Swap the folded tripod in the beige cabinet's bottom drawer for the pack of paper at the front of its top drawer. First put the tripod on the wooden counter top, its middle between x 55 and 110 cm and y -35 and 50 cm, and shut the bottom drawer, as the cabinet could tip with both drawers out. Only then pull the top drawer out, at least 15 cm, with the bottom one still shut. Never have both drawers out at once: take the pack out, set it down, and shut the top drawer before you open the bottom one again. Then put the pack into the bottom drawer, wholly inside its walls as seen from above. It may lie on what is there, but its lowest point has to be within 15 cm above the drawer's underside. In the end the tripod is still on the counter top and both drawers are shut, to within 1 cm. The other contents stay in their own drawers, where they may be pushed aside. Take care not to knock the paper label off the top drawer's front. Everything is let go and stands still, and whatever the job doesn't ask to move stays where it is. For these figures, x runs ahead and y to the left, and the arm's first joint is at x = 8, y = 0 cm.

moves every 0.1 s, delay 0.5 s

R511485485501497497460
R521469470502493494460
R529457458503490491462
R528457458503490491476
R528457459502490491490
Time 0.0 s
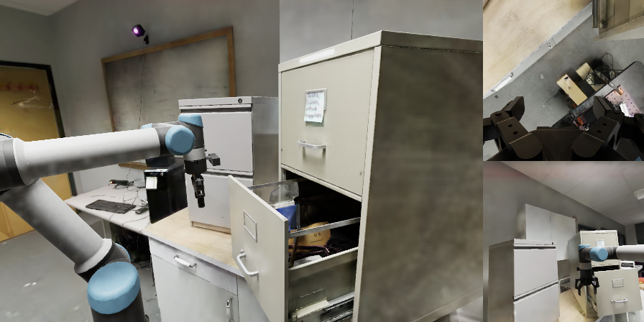C513 R460586452503600500529500404085

R528456460502489491500
R531457463501489491500
R533458467502489490500
R539462475502488490500
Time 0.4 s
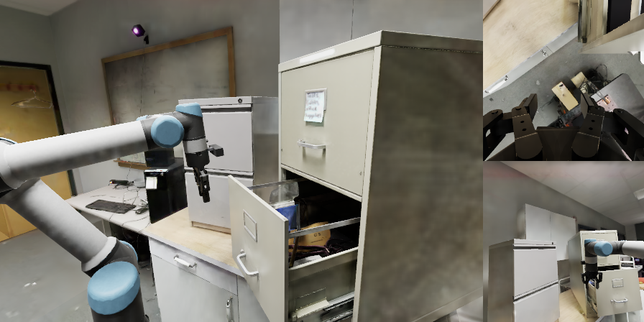C513 R467575442510599504537500407050

R544464480503487491500
R550465486503486491500
R553464488504486490500
R535478494503490493500
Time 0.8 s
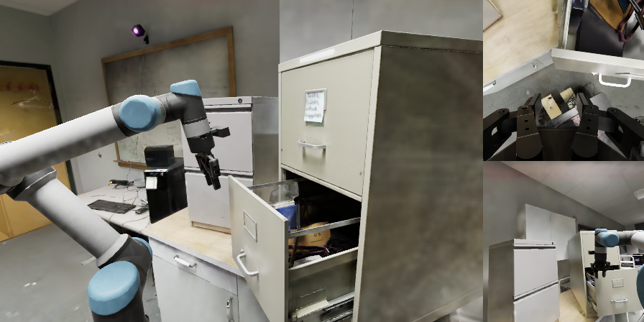C513 R478560428521597508549497413045

R516491497502496497500
hold
hold
R499502500
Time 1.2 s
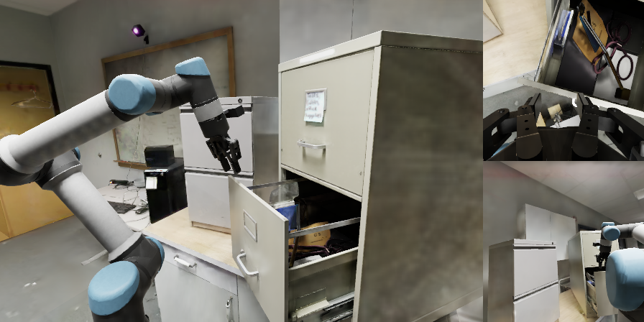C513 R494546421531594516562493422045

hold
hold
hold
hold
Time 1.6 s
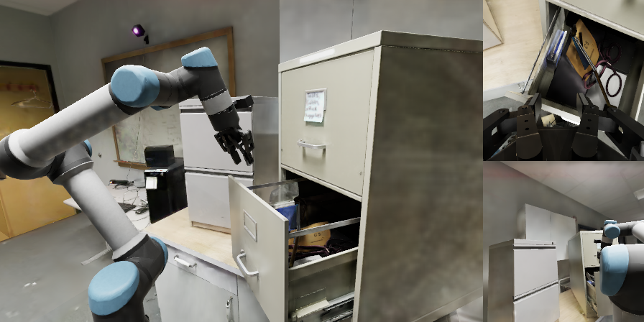C513 R501542420534592519566491425045

R505505498499498501500
R518516492498494502500
R536533483496489503500
R551550474494485504500
R557564468494481504500
R556572463494479505500
R550574462495479505500
R541569465496481505500
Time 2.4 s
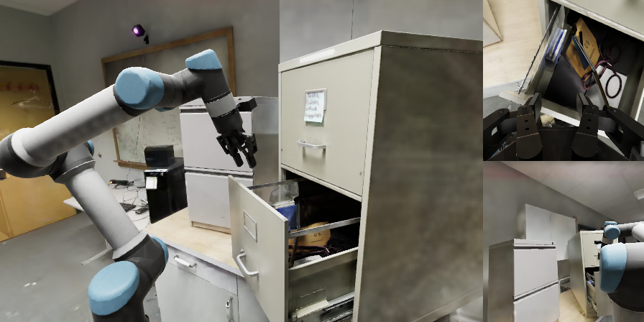C513 R504545419532593520569491428045

R529558472498484503500
R517539481499490502500
R507519491500495501500
R502505497
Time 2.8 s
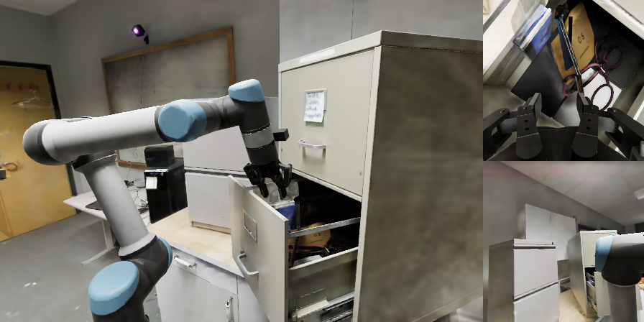C513 R523567407523595519584491447045

hold
hold
hold
R502506501
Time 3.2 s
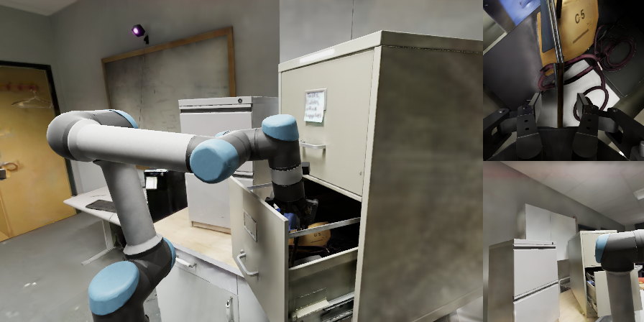C513 R533585398516597520592493463045

R502510502
R502514503
R501514503
R502514504
R502514504
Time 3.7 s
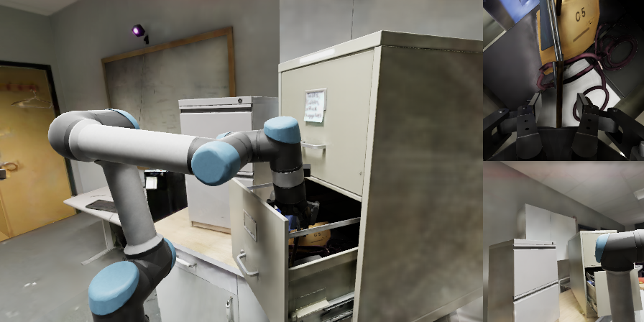C513 R533586398515597520593493463045

R502515504
R501515504
R501515504
R501514504
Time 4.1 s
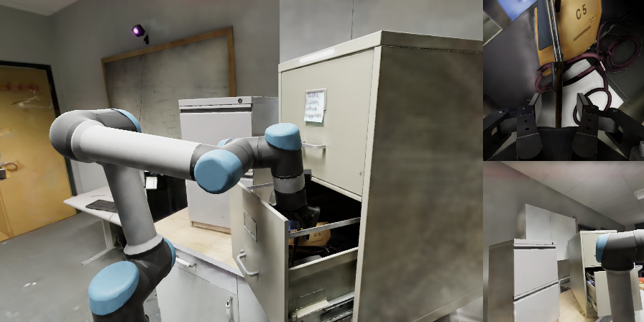C513 R534590398515597520593493463045

R501510503500500500460
R500505502500500500460
R499502502500500500460
R499502502500500500472
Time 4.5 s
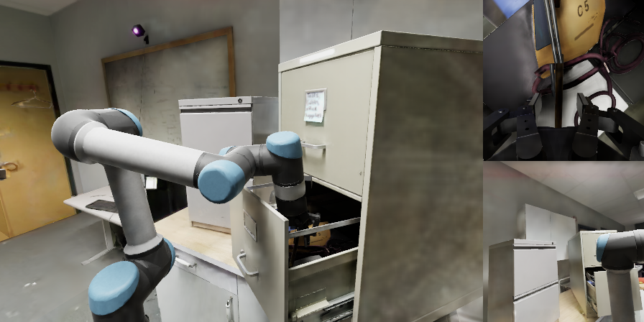C513 R535595399515597520593493463045

R500501502500500500486
R500501501500500500490
R502493502496505495490
R505485504491509489490
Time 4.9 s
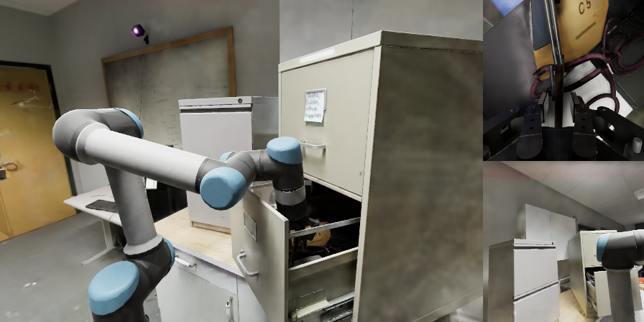C513 R535598400516597520593493463021

R507478505488512485490
R508476505487512485490
R507475504486511485490
R506473504485510485490
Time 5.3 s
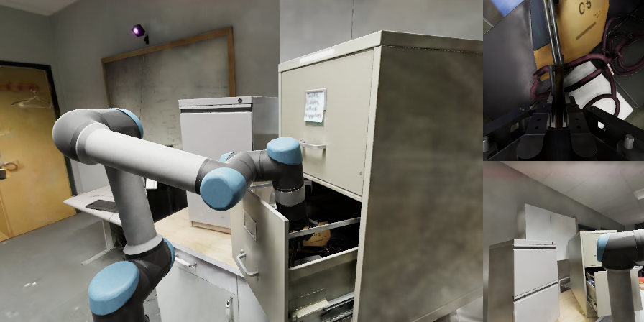C513 R535598400516597520592492463010

R504472503484507486490
R503470503483506486490
R501469502481504488490
R500468501480503488490
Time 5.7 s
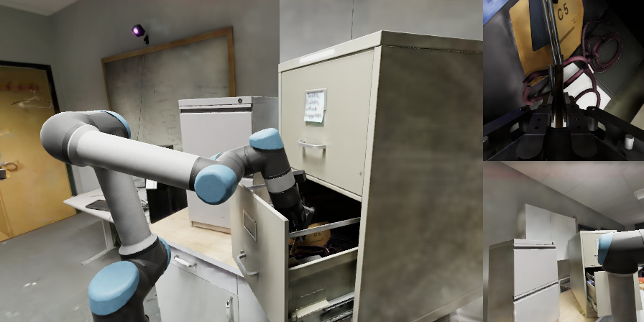C513 R538590402536593500582469452010

R500466498479501491490
R500464496478499492490
R498464493479497496490
R496463492480495497490
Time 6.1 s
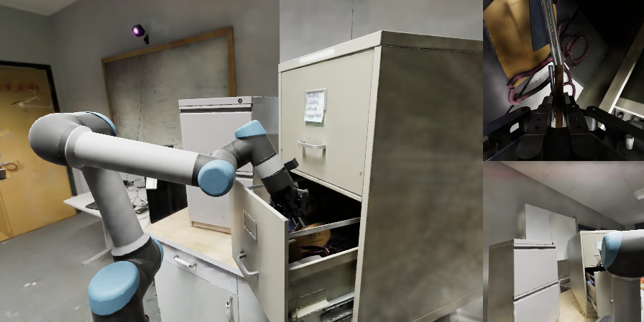C513 R539582402548585480573449454010

R492463490483495500490
R488463490484494501490
R483465490488495502490
R480467490490494502490
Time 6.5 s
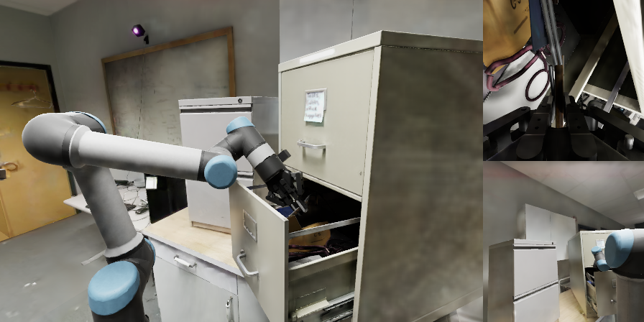C513 R539571402556572459566431470010

R476469492493495502490
R475470492494495503490
R472471495496496503490
R472471497497495502490
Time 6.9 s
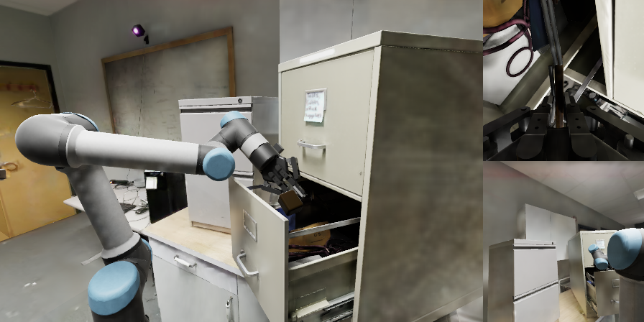C513 R535559398558563448568428489010

R469470502499495502490
R469470504500494502490
R465468510501494502490
R463467513502493502490
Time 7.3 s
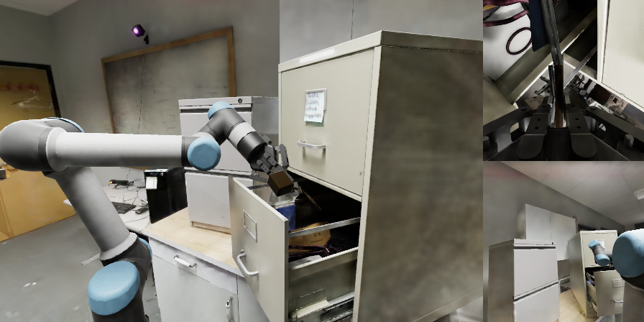C513 R527550395559560446572430501010

R457462519504491502490
R453458521505490502490
R468470515504493501490
R485484507502497500490
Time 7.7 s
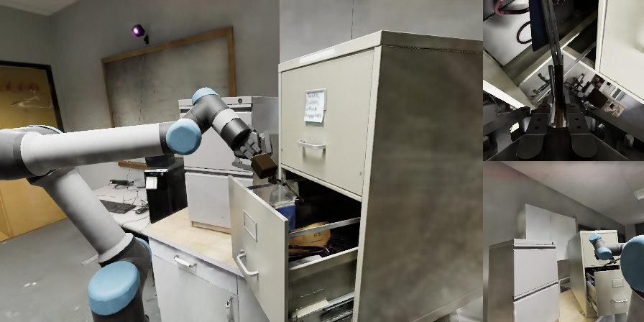C513 R515540396560562450574434507010

R499496500
R499496500
R499496500
R499497500
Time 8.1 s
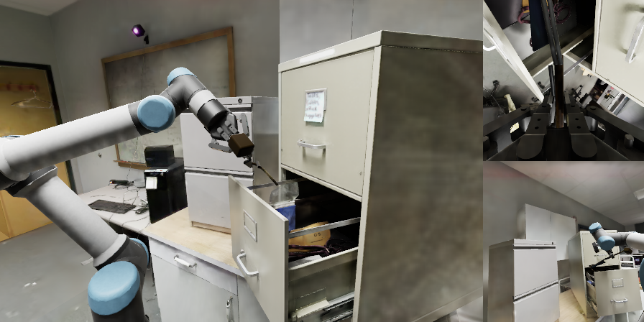C513 R500528403563566460576436512010

R500498500
hold
hold
hold
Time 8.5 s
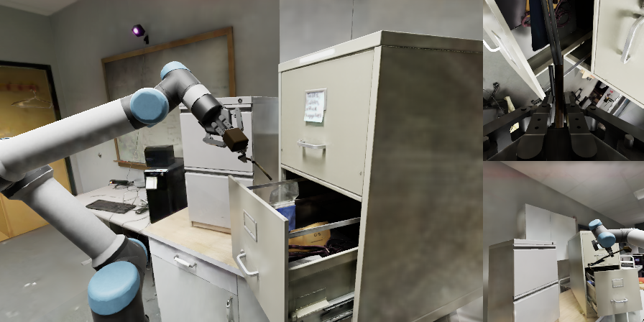C513 R500528403563567460576436512010

hold
R500502505
R499507519503499500490
R497515539507497500490
R493523559510495501490
R486530573511494502490
R477536582512494504490
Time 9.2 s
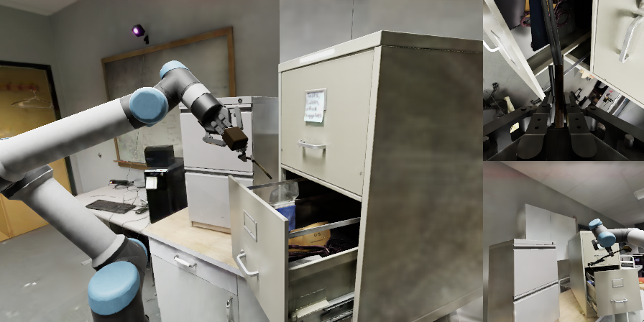C513 R500527403563566460575435512010

R467538585512494505490
R458538582510495505490
R453535573508495504490
R453530561507497504490
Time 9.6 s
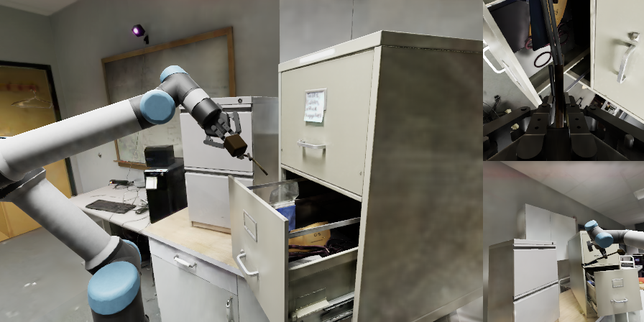C513 R498532418565569469575434509010

R460525545505497503490
R473517528503499503490
R488509512
R497504503
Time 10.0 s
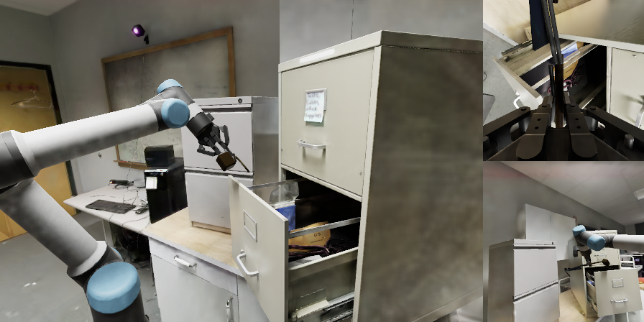C513 R484546450563576485578437505010

R500503500
R500503500
R500502500
hold
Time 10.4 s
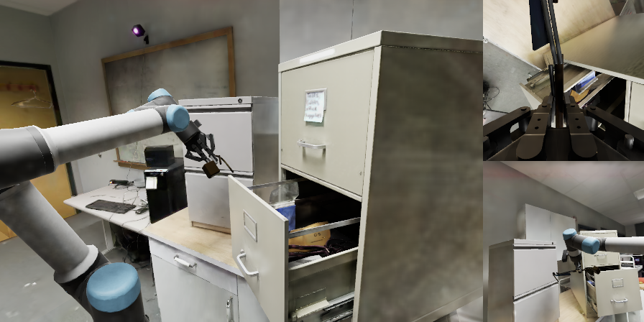C513 R474552462561579491579439503010

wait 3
R496503504
R484508514501499501490
R466516527503498502490
R447524538504497503490
R430529543505497503490
R417533542505497503490
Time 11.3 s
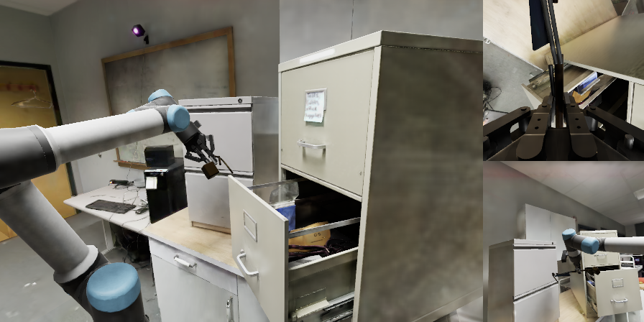C513 R473552463560579490580440503010

R409534536505497503490
R406535527504497502490
R409533517503497502490
R420528509503498501490
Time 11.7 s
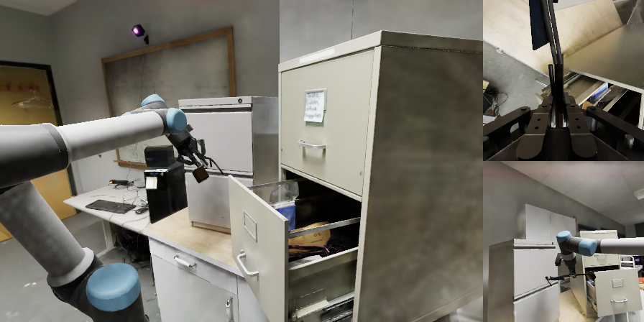C513 R457560475558581495581442503010

R437522503
R460514500
R482506499
R496500500
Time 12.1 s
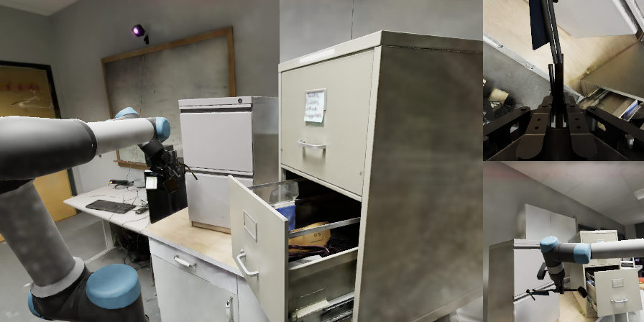C513 R428570485556583502583444503010

hold
hold
hold
hold
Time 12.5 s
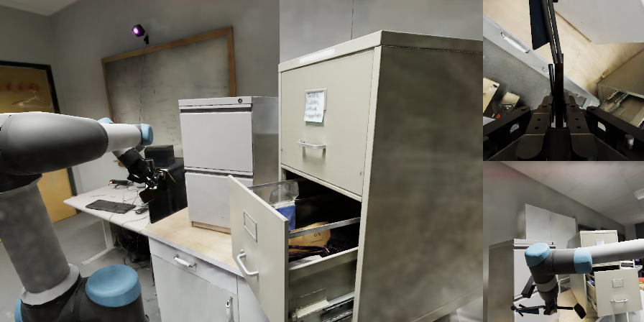C513 R408578486555583504583444503010

R499503507501500501490
R496513526502502504490
R493528554504504508490
R493545580505507512490
R494561599507508515490
R498576610507509517490
R501588612508509517490
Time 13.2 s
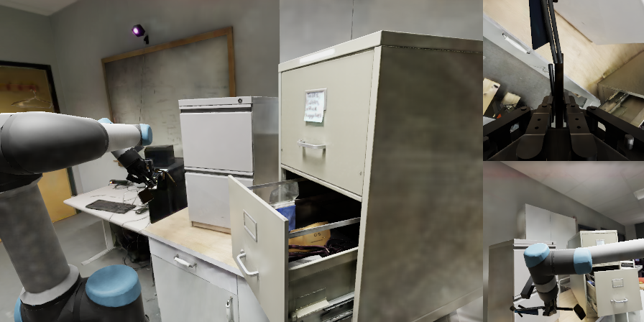C513 R407579488555584504584445502010

R506595607508509517490
R509595595508509516490
R511587579507508514490
R511571558506506511490
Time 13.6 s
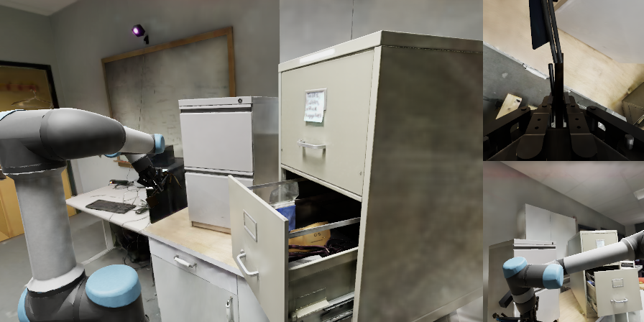C513 R404599521540592507592461491010

R508546535504503507490
R505521515502501503490
R502505504
R502500501
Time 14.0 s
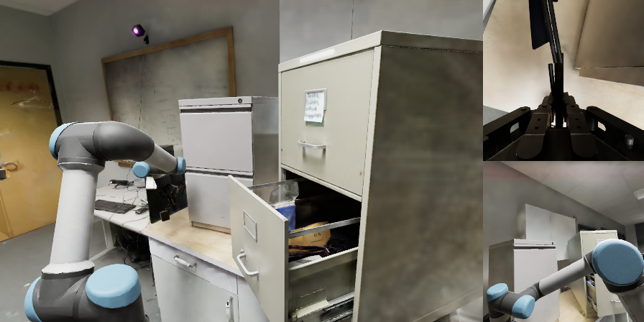C513 R406633556522597512596481478010

hold
hold
hold
hold
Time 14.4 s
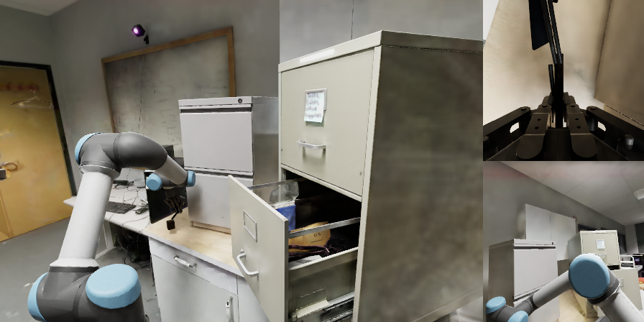C513 R408644565516598515596488475010

hold
R500505500
R500509500
R500513500
R500514499
R500512499
R500510498
R500508498
R500508498
R500506498500500500530
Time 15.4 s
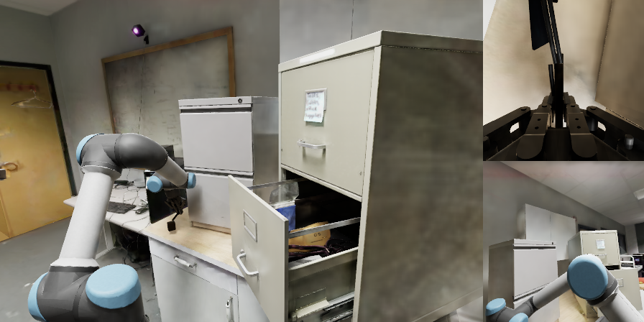C513 R409647565517597516596488475010

R500505498499500500530
R500503497499500500530
R500503497499500500519
R497484494500500500507
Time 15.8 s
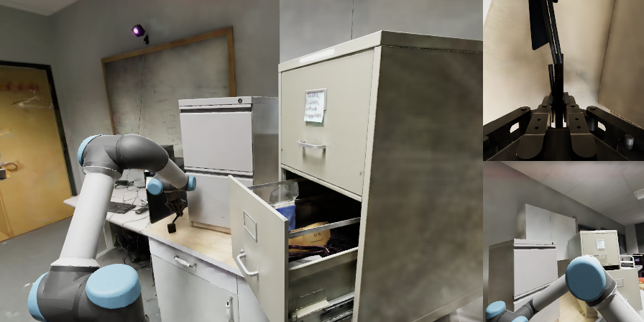C513 R409650565517597516596488475010

R494465491
R494457485499500498500
R495463481499499496500
R499472476498498494460
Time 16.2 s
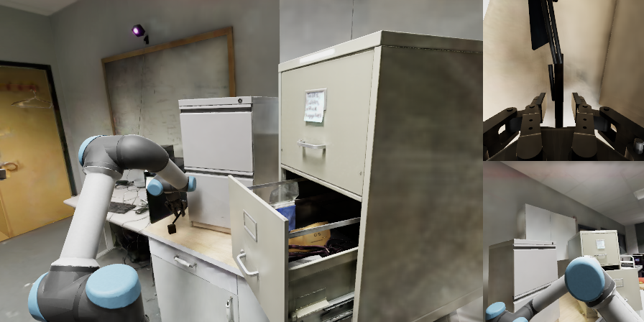C513 R409651565517597516596488475036

R500475473499498493460
R505476467498498492463
R507472462498497491477
R512467456497496489491
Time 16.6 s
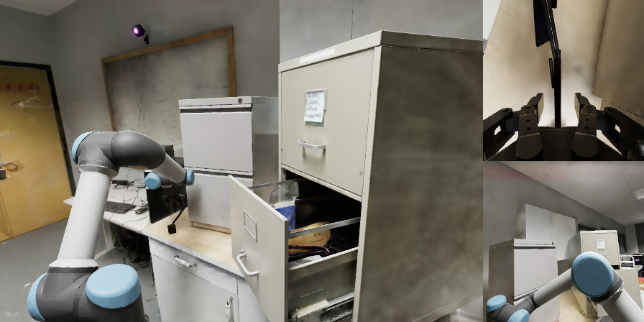C513 R407639561519597515596486475040

R515464453497496488500
R519463451497496488500
R521462451497496488500
R522462451497496489499
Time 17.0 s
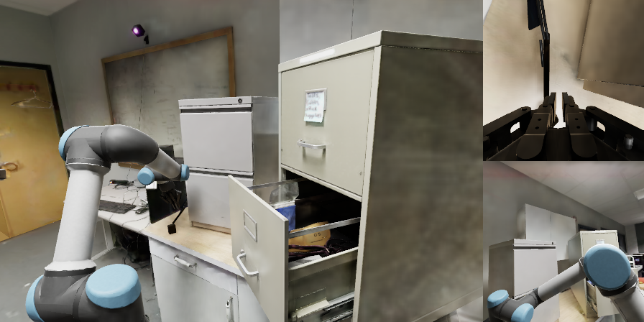C513 R409632553526596514595478477005

R524462451497496489499
R525463451497496489499
R526463451497496489499
R526463452497497489499
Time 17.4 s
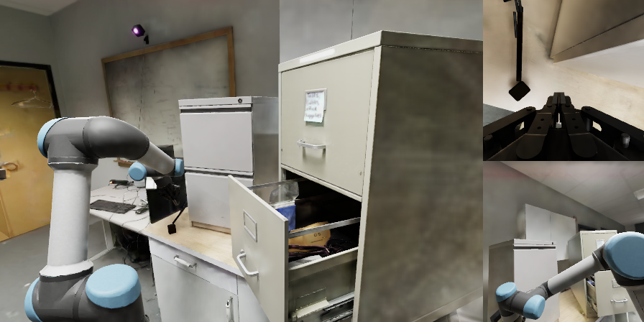C513 R415619537539591512592464483001

R526462452497497490499
R526462452496497489499
R526463452496497490499
R526463452496497489499
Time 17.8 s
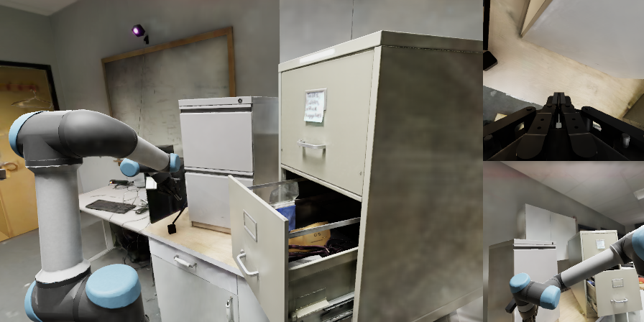C513 R425604518552585512585449489001

R526463452497497490499
R525463452497497489499
R525464452497498490499
R524464451496498490499
